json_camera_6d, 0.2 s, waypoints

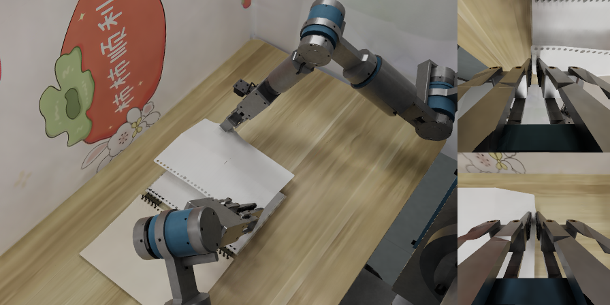R -1 -65 1136, -40 28 87, 60 -63 49, 8. L 50 116 997, 43 0 90, -78 -49 38, 8. Camera 953, 0 -61 -79
{"right": {"position": [-0.001, -0.065, 1.136], "rotation": [-0.689, -0.720, -0.084, 0.602, -0.633, 0.486], "gripper": 0.008}, "left": {"position": [0.050, 0.116, 0.997], "rotation": [-0.443, 0.871, 0.211, -0.784, -0.491, 0.380], "gripper": 0.008}}

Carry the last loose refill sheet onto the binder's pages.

{"right": {"position": [-0.006, -0.059, 1.139], "rotation": [-0.689, -0.719, -0.086, 0.601, -0.634, 0.487], "gripper": 0.000}, "left": {"position": [0.045, 0.123, 0.999], "rotation": [-0.444, 0.872, 0.208, -0.784, -0.490, 0.382], "gripper": 0.000}}
